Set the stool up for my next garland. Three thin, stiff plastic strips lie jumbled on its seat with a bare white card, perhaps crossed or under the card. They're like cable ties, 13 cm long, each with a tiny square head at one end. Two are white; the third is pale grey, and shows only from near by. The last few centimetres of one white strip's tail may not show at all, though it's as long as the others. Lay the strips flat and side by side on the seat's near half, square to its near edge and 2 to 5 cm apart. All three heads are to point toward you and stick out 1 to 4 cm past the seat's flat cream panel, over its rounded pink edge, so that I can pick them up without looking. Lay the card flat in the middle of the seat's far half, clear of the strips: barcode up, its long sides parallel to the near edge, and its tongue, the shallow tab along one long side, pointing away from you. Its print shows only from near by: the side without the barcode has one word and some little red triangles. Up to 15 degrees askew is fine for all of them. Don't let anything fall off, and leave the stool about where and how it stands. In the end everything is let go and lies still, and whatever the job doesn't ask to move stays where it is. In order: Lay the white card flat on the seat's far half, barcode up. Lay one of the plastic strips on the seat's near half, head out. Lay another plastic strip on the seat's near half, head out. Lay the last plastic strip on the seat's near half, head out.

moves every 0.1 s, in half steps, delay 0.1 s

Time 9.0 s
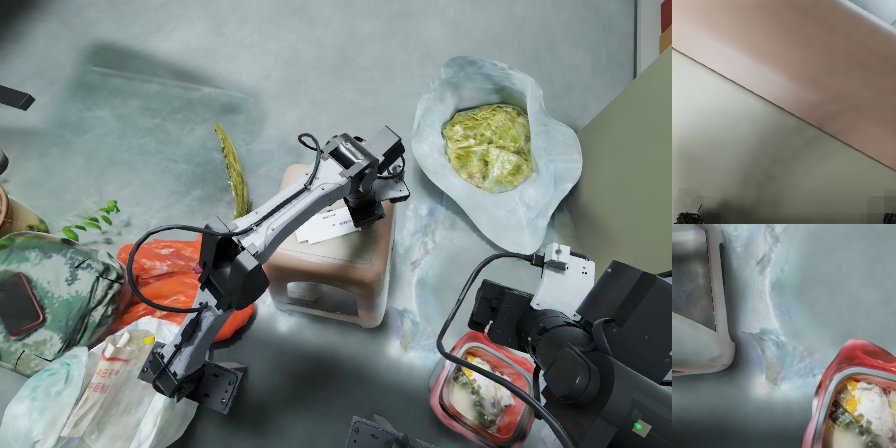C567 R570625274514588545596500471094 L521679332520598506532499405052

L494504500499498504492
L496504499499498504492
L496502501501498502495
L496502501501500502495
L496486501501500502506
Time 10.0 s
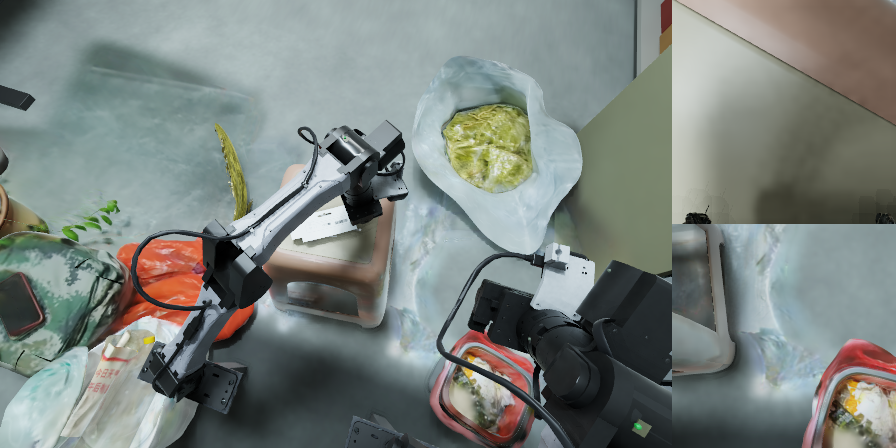C567 R569625274514588545596500471094 L519674331516599505532499405049

L516464510509500489500
L513476508505500490500
L513476508505500490500
L515476508505500490500
L513478508506500492500
L510482505504500494500
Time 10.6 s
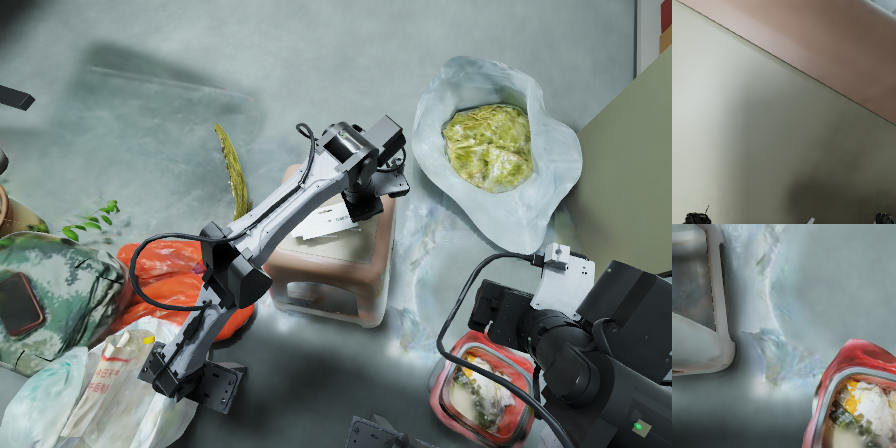C567 R570625274514588545596500471094 L520671332518598507533501405049

L505492503
L503498501
L502500499
hold
hold
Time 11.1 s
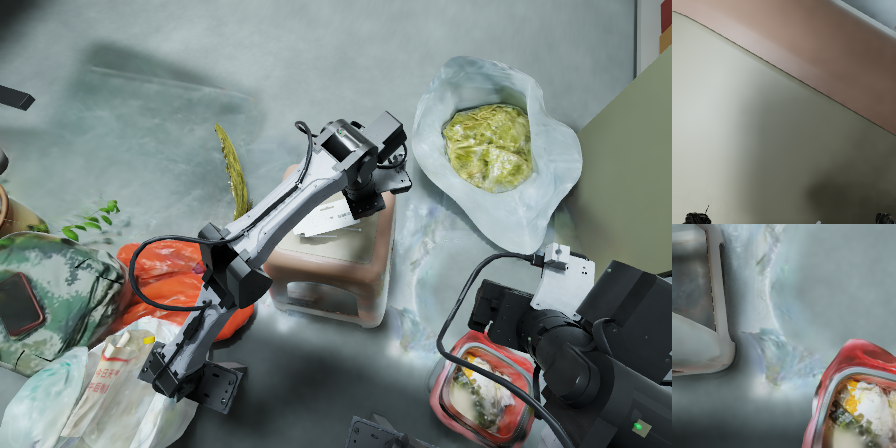C567 R570625274514588545596500471094 L521669333521597509533502405049

L499508496
L499508496
L471508507496488506500
L443510518495478510500
L433510521494474513500
L414498534496468514500
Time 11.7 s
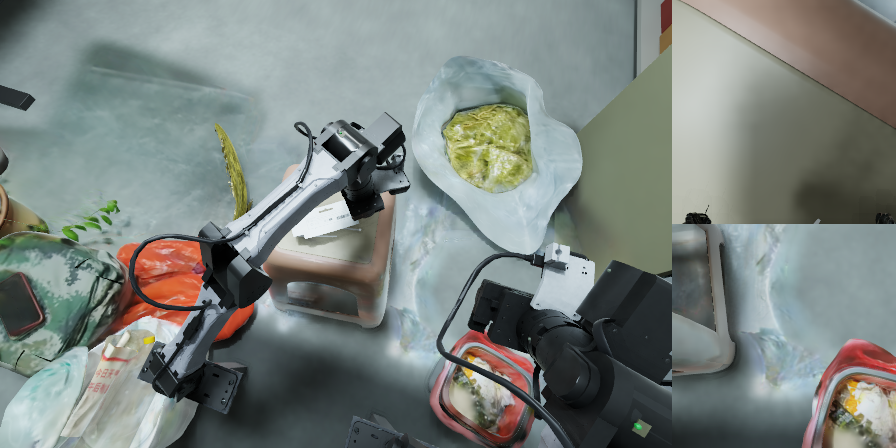C567 R570625274514588545596500471094 L518671333518598507536500407049

L405486539500462513500
L414484534502466512500
L409480531502466514500
L405472532504464513500
L413470530506466513500
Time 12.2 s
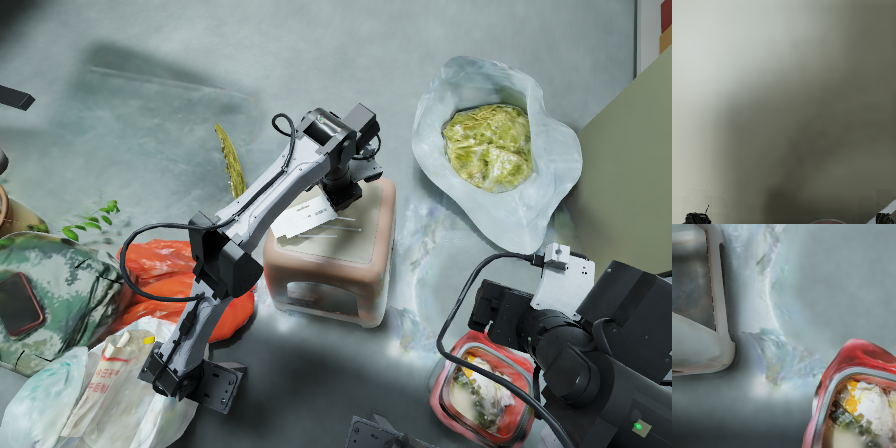C567 R570625274514588545596500471094 L504674339508600506553501415049

L410470533508464512500
L413470530508466512500
L414470525506468513500
L433470519507476510500
L456468514509442501500
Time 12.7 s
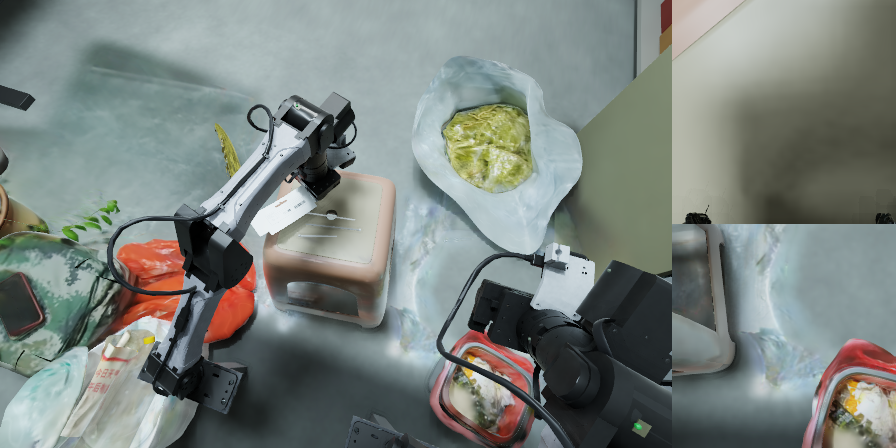C567 R570625274514588545596500471094 L491674344498600506569506427049

L473468507511408494500
L478468505512378490500
L478470505512362490500
L478470503511354488500
L479468507513350488500
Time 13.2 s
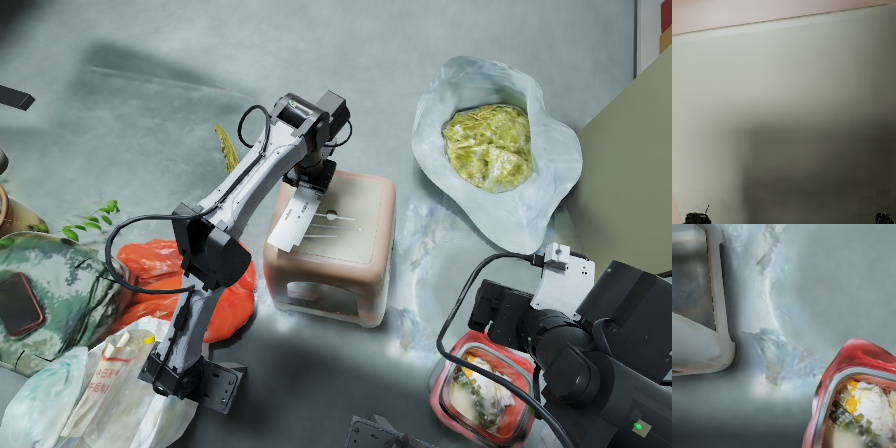C567 R570625274514588545596500471094 L489674345496600507597505476049

L479468507513348488500
L479468507515346487500
L481468506515346487500
L478470505513346488500
L478470505513346488500
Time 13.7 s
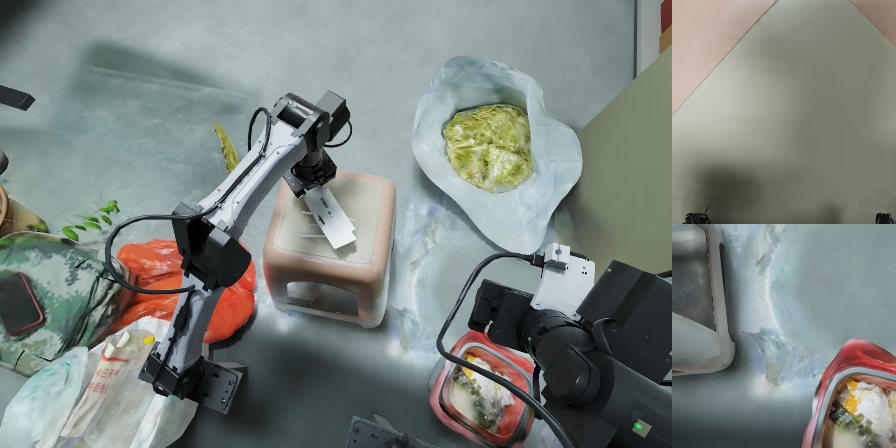C567 R570625274514588545596500471094 L489674345495600507579500562049

L478470505513346488500
L478484503510388493500
L478494503506430498500
L478502503503464503500
L478496503503480503500
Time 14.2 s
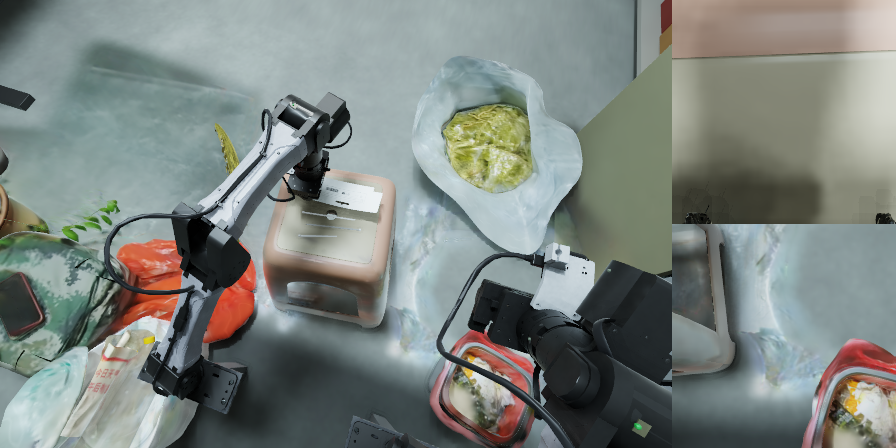C567 R570625274514588545596500471094 L489675345494600506521495598049

L478502503501488504500
L478504503502492506500
L478506505500494506500
L478508503500494506500
L480512504500496506500
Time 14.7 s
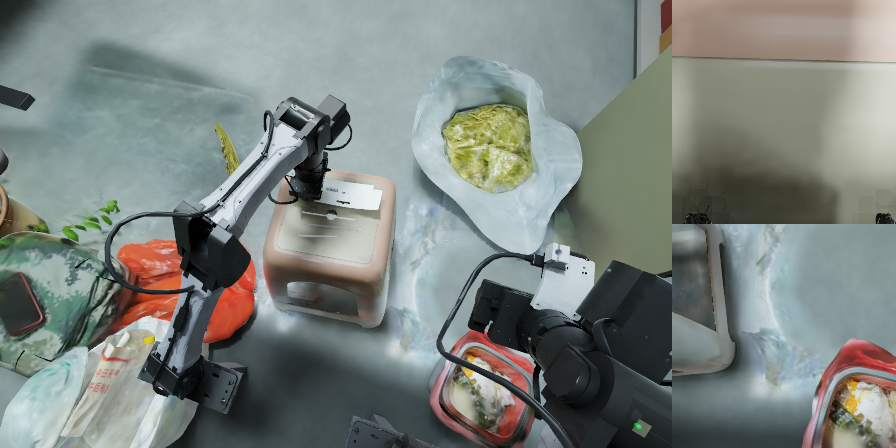C567 R570625274514588545596500471094 L489677345494600505516496599049

L478516503498496507500
L478514503498496507500
L478512503498496507500
L478512505498496507500
L478512505500496506500
L480510504500496506500
L478510503498496507500
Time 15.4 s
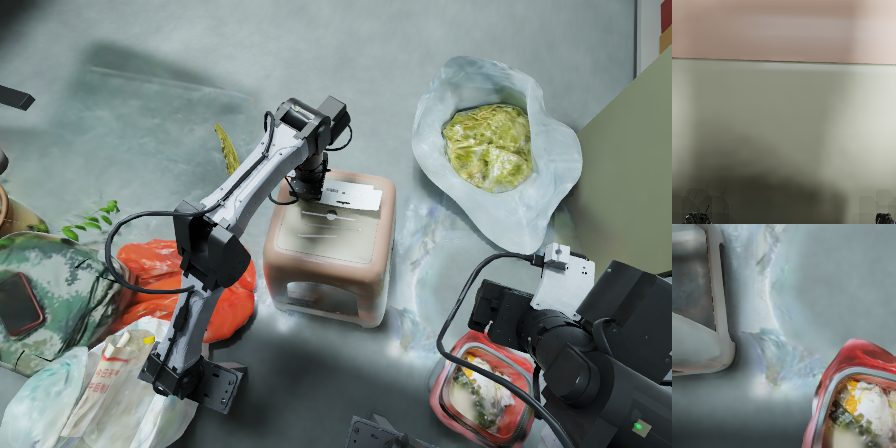C567 R570625274514588545596500471094 L489678345493600505516496599049

L480504504499496504500
L487504504
L492504501
hold
hold
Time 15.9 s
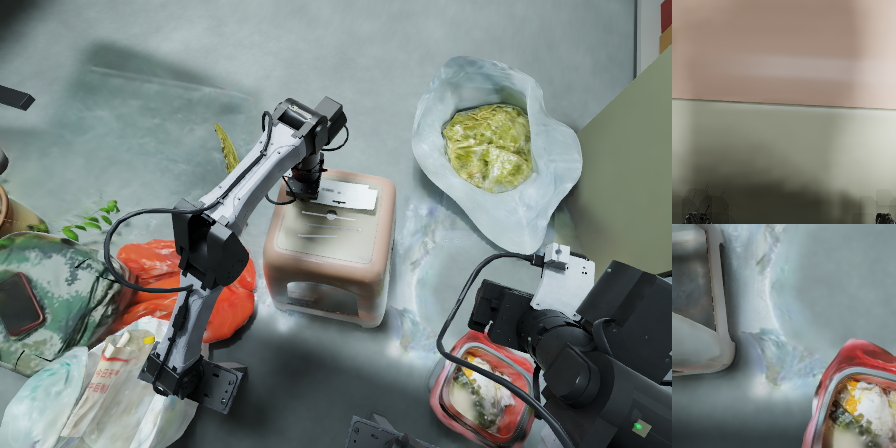C567 R569625274514588545596500471094 L486679346491600504514497599049

hold
L496498501
L490498503
L485498507
L484496509
L490492509
L497490505
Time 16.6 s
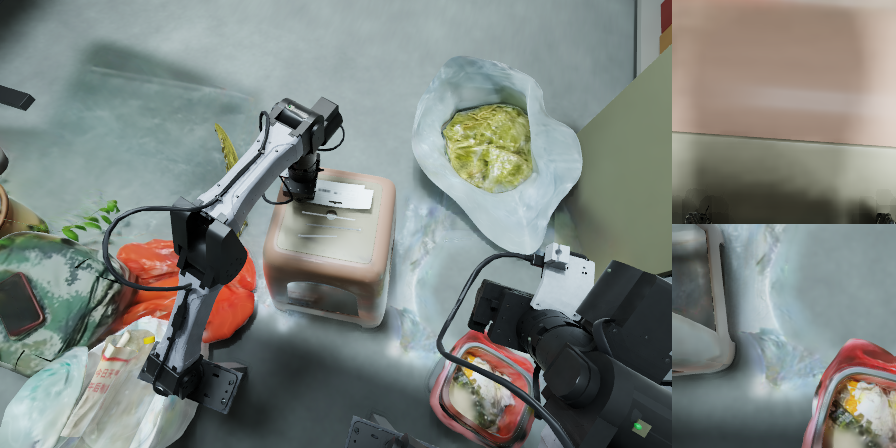C567 R569625274514588545596500471094 L484680346490599503512499599049

L497490505
L497490505
L497490505
L497490505
L497490505
L497490503
L499490503
L499492503
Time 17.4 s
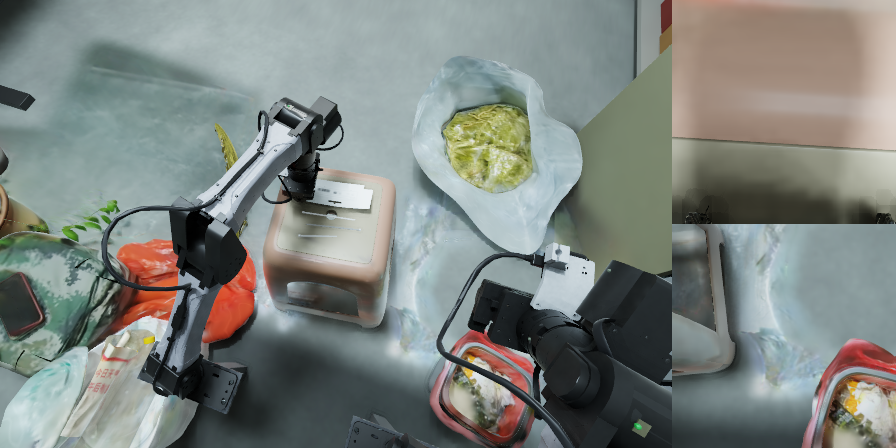C567 R569625274514588545596500471094 L484680347491600503513498599049

L500492500
L502492499502502499518
L502492499502500499518
L502492499502500499510
L502494499
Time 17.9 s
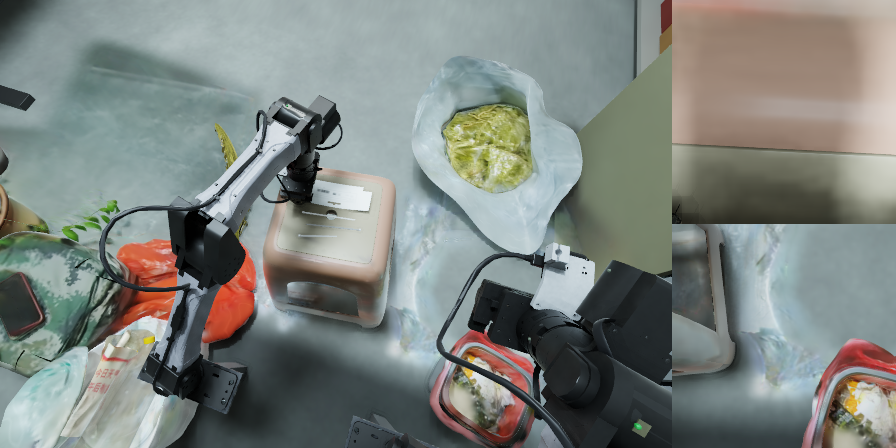C567 R569625274514588545596500471094 L484680347491600504514498599066

L502494499
L502494499
L502478499
L503462501504500499500
L506444506513500494500
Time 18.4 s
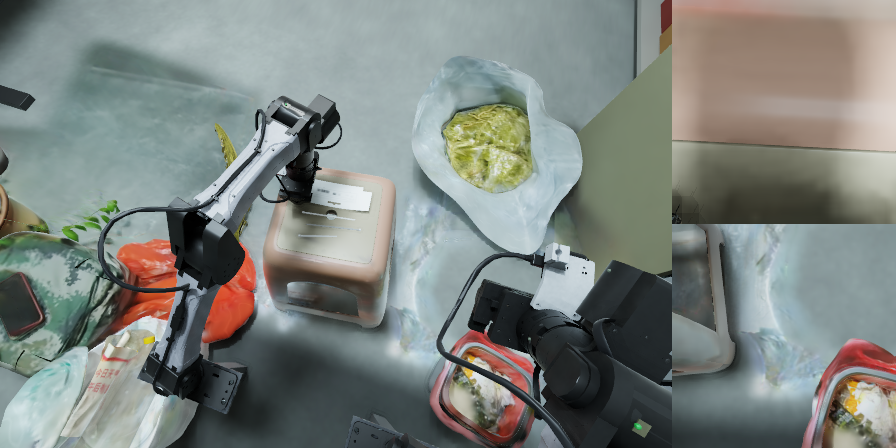C567 R569625274514588545596500471094 L483677346491599504514498599066

L507442508514500491500
L522458476505510488495
L535474457496518487495
L540492441487522485492
L542506453488518487492
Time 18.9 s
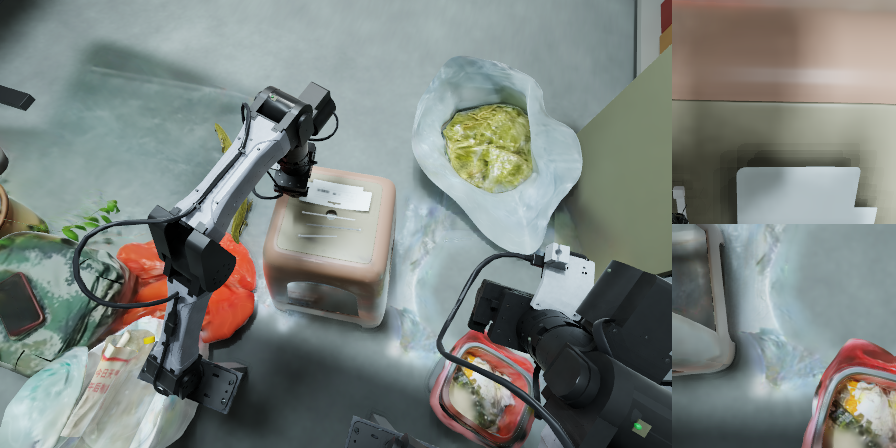C567 R570625274514588545596500471094 L483668344495599509517492598061

L542512455486518488492
L537510459488516487492
L537506459488516487492
L536504461490516488492
L533504466491514490492
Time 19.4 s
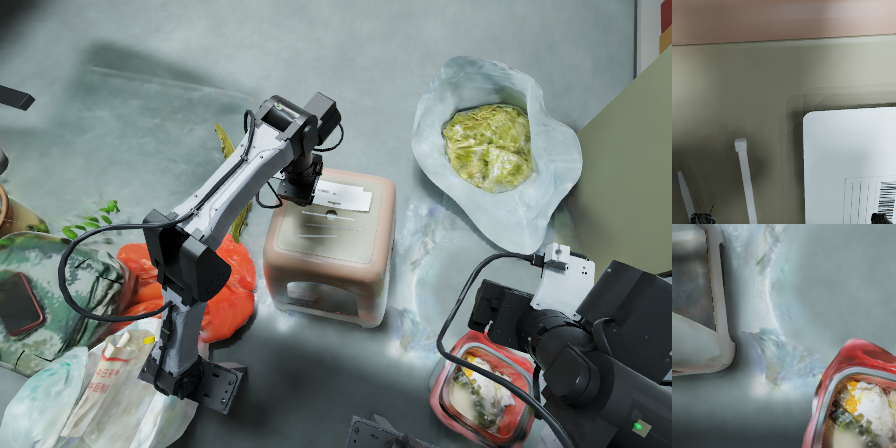C567 R570625274514588545596500471094 L488669337500600503525497597045

L530506469491512490492
L529506472491510490492
L529506472493510490492
L529504472493510490493
L526504475493510492500
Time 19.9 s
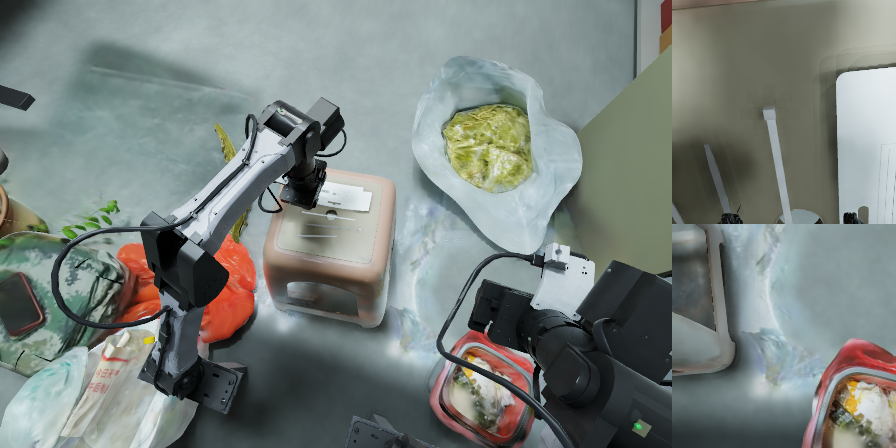C567 R570625274514588545596500471094 L490669334503600501529498596030

L521504481498550492500
L520504485501590496500
L519504488504624494500
L520504489506640494500
L520504489507648496500
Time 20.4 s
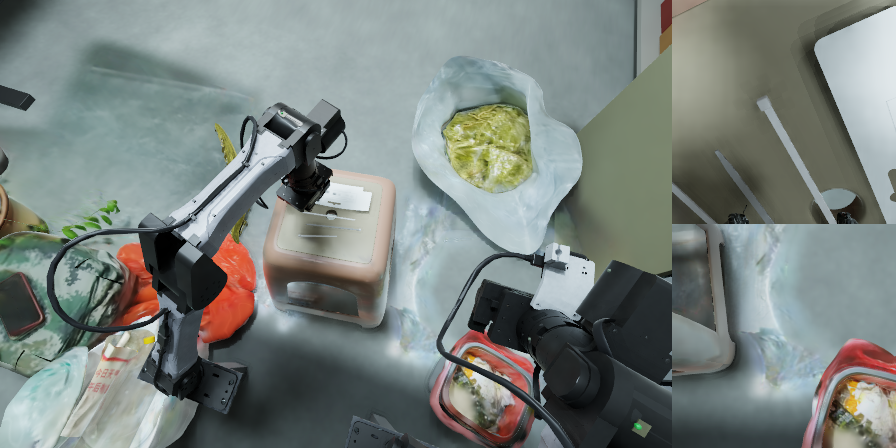C567 R570625274514588545596500471094 L491669332505600500564497577028

L518504490509652495500
L518504492509654495500
L517504488509656495500
L518504490509656495500
L518504490507656496500
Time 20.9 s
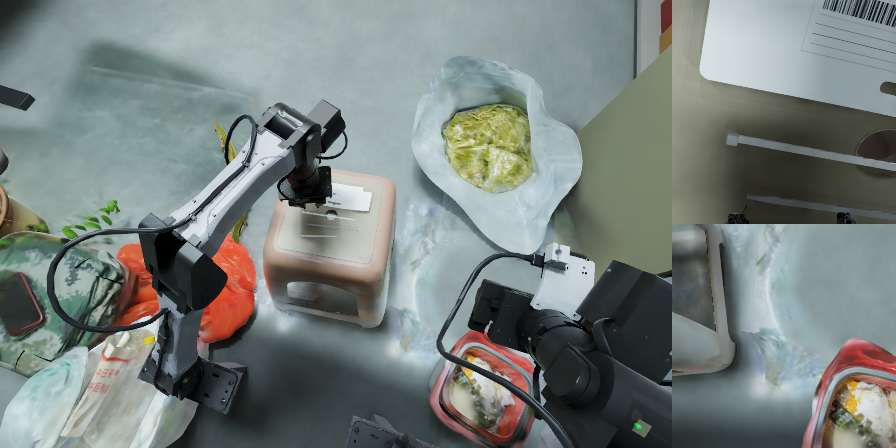C567 R570625274514588545596500471094 L491669332506600500600494497028

L518504490509656495500
L518504492509656495500
L518504490509656495500
L518504490509656495500
L518504490509656495500
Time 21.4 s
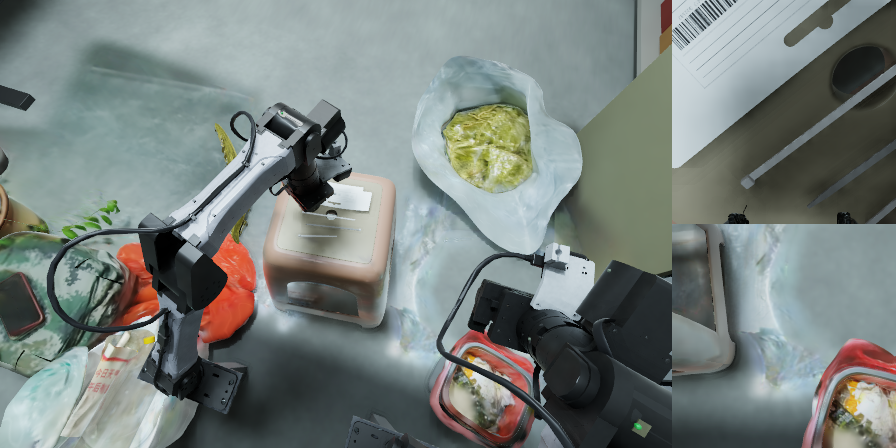C567 R570625274514588545596500471094 L491669332507600499557496418028

L518504490509656495500
L518504490505614496500
L518504490501570496500
L518504490499538496500
L518504490497520497500
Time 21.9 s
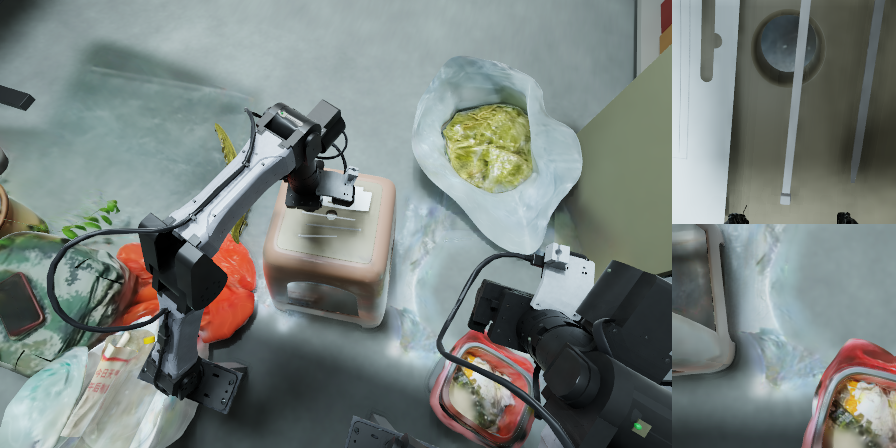C567 R570625274514588545596500471094 L490669332507600499491499400028

L518504490496512495500
L518504492496508495500
L517504493496504495500
L513504494
L510504497
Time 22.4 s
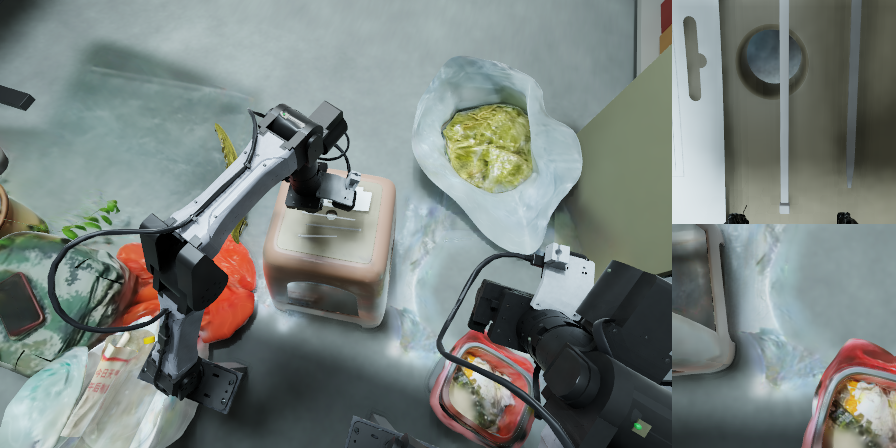C567 R570625274514588545596500471094 L492669331507600498484499401028

L506504498
L504504501
L503504501
L501504502
L501504502
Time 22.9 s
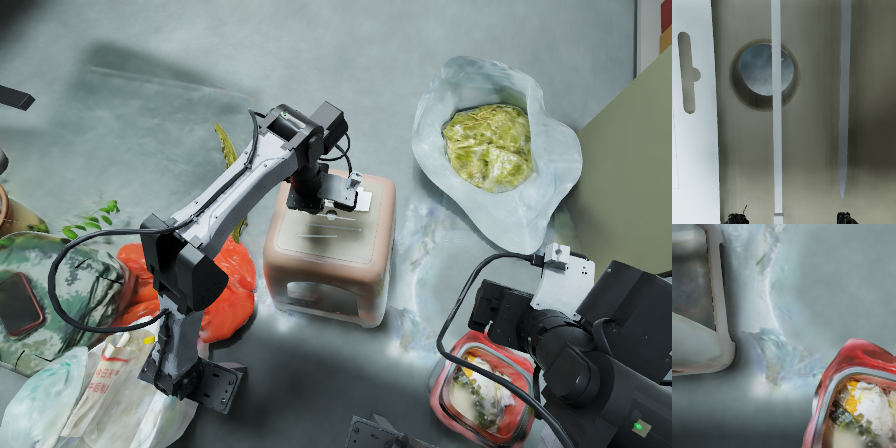C567 R570625274514588545596500471094 L493669331509600497484498401028

L501504502
L501504502
L501504502
L501504502
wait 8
L496516499
L491532499501496502500
L486542490497496503500
L483534487497496503500
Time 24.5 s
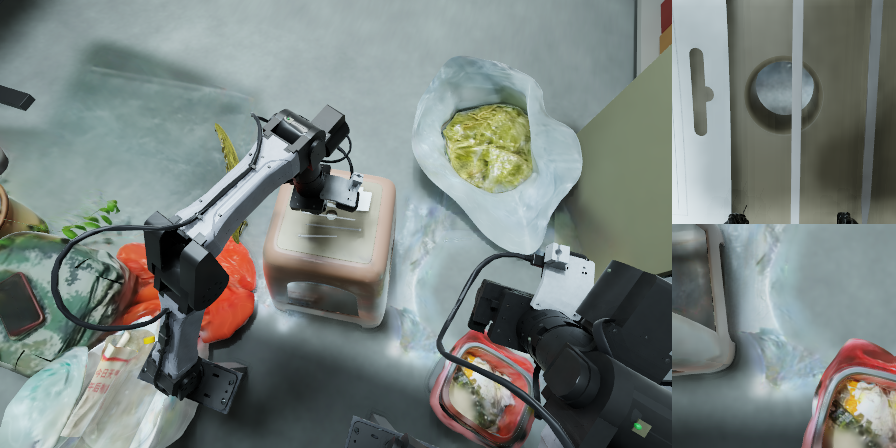C567 R570625274514588545596500471094 L494673332510600497484499401028

L484518490
L487510492
L487500494
L487498492
L487502492
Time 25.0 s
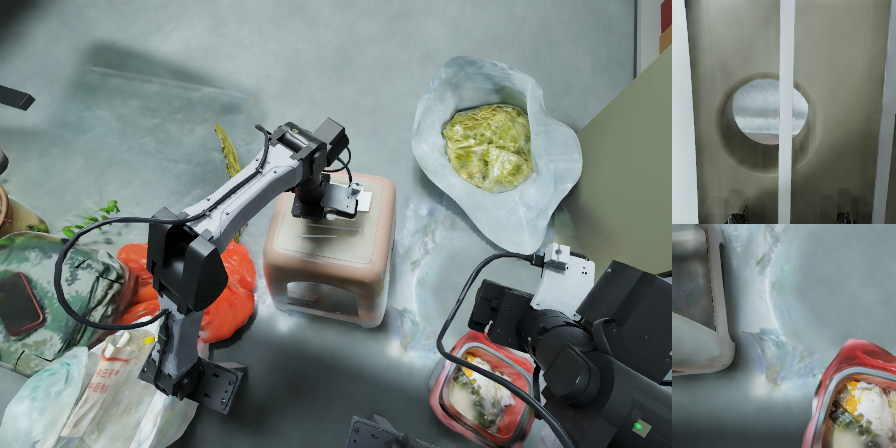C567 R570625274514588545596500471094 L493680331509600496485498401028

L487504492
L487512492
L487520492
L485520492497500503495
L485518492496500506495
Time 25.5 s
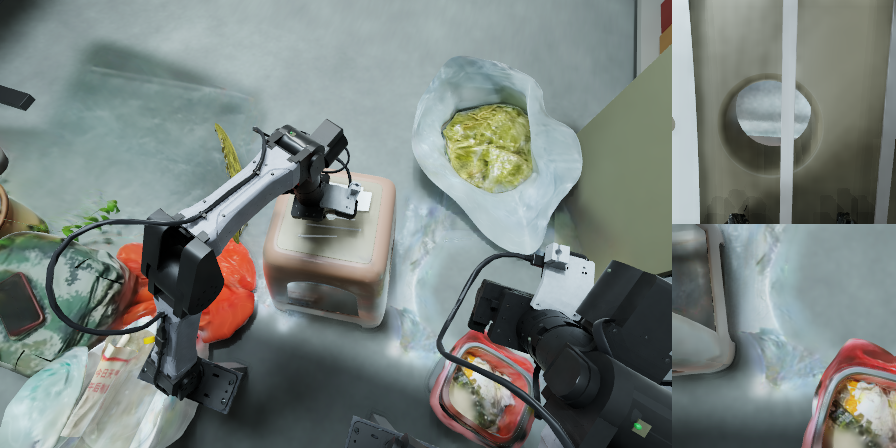C567 R570625274514588545596500471094 L493680332510599499486500401027

L486518490496500506492
L486518488495500504492
L486518488494500506492
L484518488494500506493
L484518488494500506494
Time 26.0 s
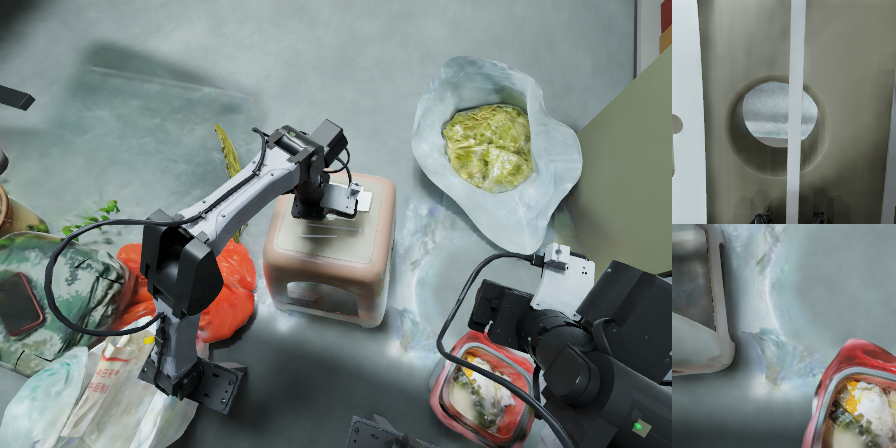C567 R570625274514588545596500471094 L494680332511599499486501401013

L486518490494500506495
L486518490494500506495
L486518488494500506500
L488518489493500504500
L488518489493500504500
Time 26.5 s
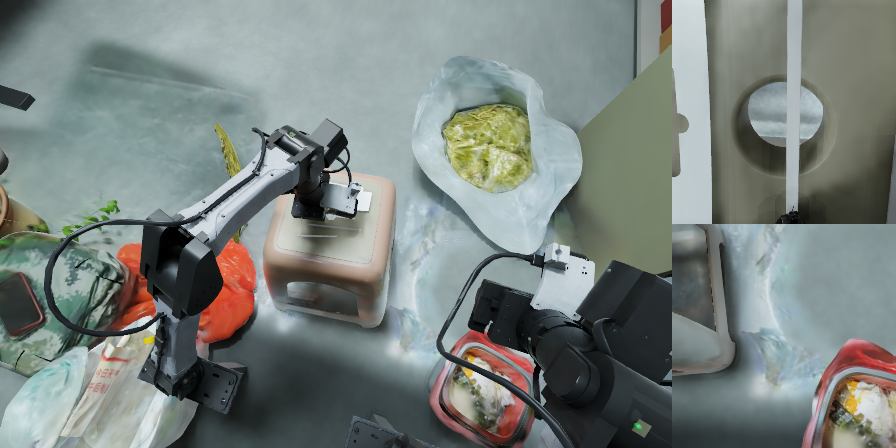C567 R570625274514588545596500471094 L494680332511599500486501401001

L486518488493500504500
L486496488493500504500
L487472485493500504500
L490448488495500504500
L502424508
L507436517506500494500
L507462517508500493500
L503484510
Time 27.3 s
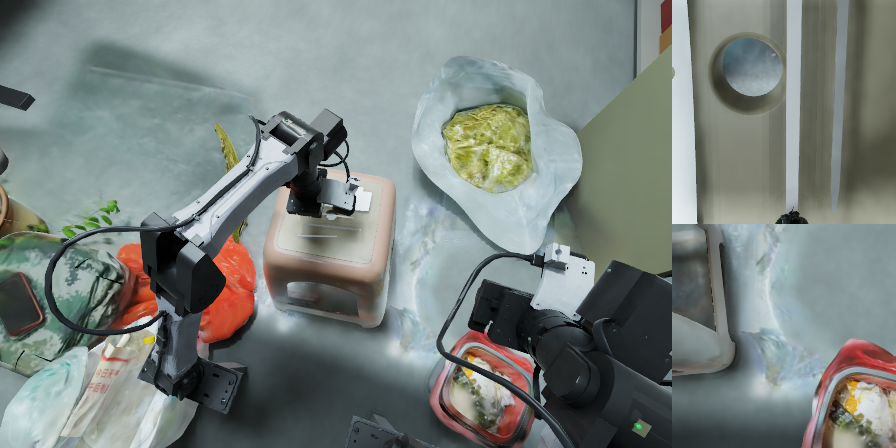C567 R570625274514588545596500471094 L492672330507600496486497401001

L502488506
L499488504
L500488506
L502488506
L504488505
L503492503
L501496502
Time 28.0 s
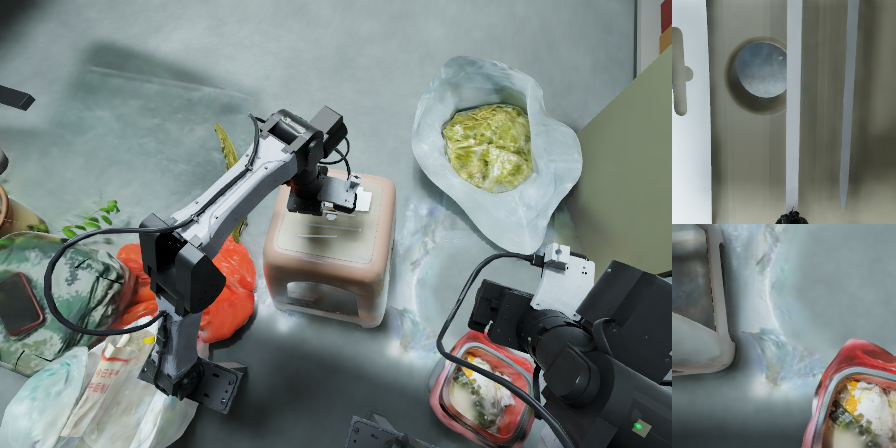C567 R570625274514588545596500471094 L492671331508600497486498401001

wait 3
L482500476503492503500
L464500453506482504500
L444498430507474508500
L454484449511476507500
L454486449513474508500
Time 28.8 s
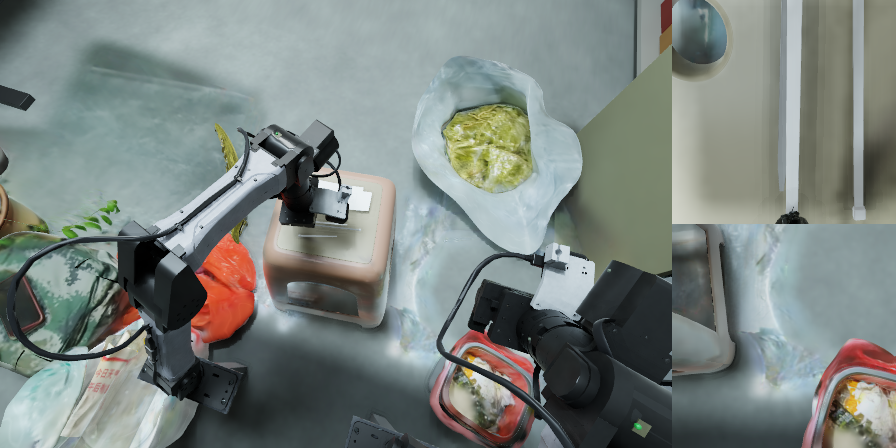C567 R570625274514588545596500471094 L487672324507600497492498400001

L453498446513472508500
L446504437510470512500
L452498448511472509500
L467496470508444506500
L479500486505414503500
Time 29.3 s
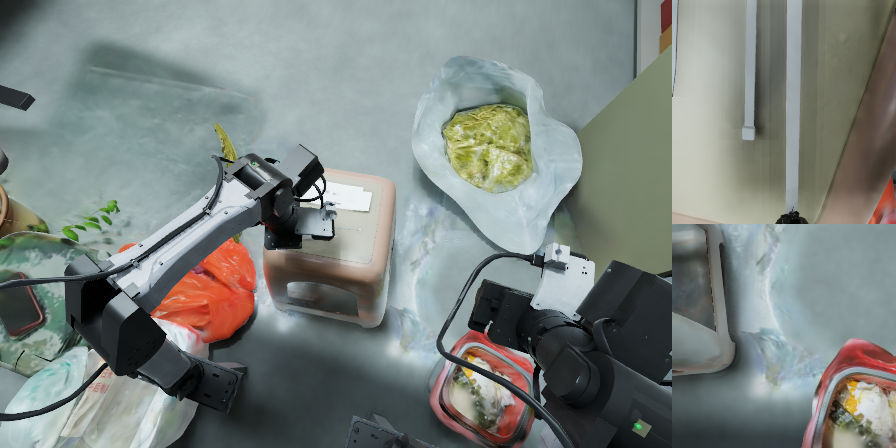C567 R570625274514588545596500471094 L480671314505600503507503400001

L487502494502390499500
L487502494501378497500
L489502493501372496500
L489502493501368496500
L489502493501368496500
